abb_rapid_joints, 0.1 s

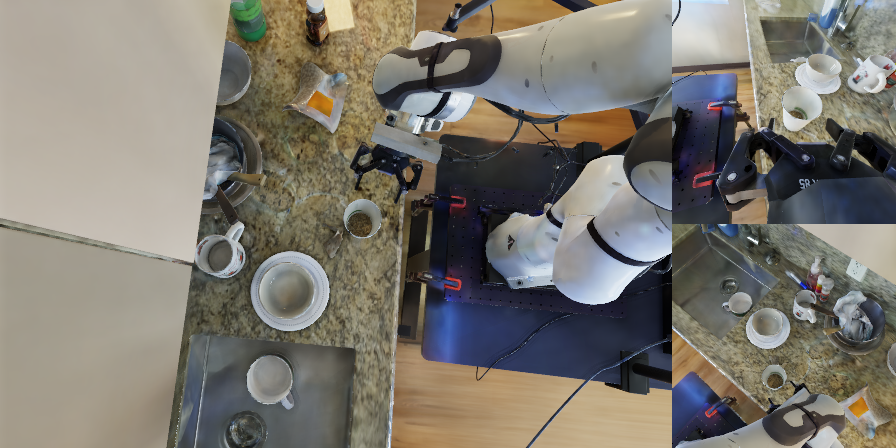R joints -16 2 -21 -150 53 115 23, 363 -71 293, 21 74 -64, 97 -22 7, 88. Camera 431 149 1181, 1 -16 -99, -99 -10 0
MoveAbsJ [-15.6,2.1,-21.5,-149.6,53.1,115.2,22.7], vmax, fine, tool0;
g_MoveTo 88.0;

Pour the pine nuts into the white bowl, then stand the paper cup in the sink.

MoveAbsJ [-16.8,6.9,-22.1,-147.9,56.8,113.4,21.6], vmax, fine, tool0;
g_MoveTo 88.4;
